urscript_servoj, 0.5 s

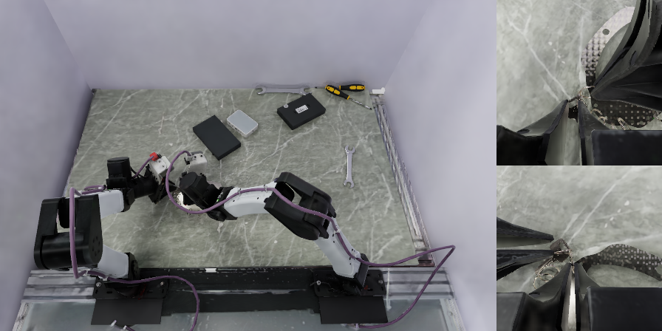R joints 64 127 77 16 22 36, 290 182 25, 67 53 -52, 42 -85 -32, 4. L joints 6 84 25 11 49 39, 297 219 38, 52 -71 -48, -80 -59 1, 10. Camera -175 7 957, 51 -3 -86, -1 -100 3
servoj([1.1085, 2.2178, 1.3381, 0.2854, 0.3771, 0.6271]) # right
rq_move(244) # right
servoj([0.0987, 1.4722, 0.4387, 0.1943, 0.8471, 0.6773]) # left
rq_move(225) # left

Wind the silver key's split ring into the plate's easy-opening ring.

servoj([1.1089, 2.2172, 1.3436, 0.3026, 0.3873, 0.6254]) # right
rq_move(255) # right
rq_move(222) # left
